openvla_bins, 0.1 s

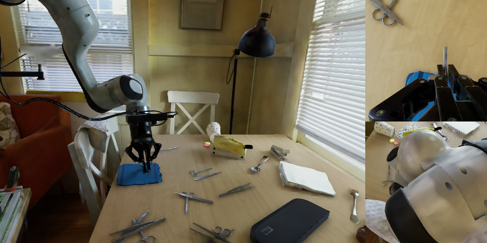R -124 165 786, 19 95 -23, -91 8 -41, 7. Camera 432, 3 -96 -27

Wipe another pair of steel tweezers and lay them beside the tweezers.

130 130 122 128 128 128 0
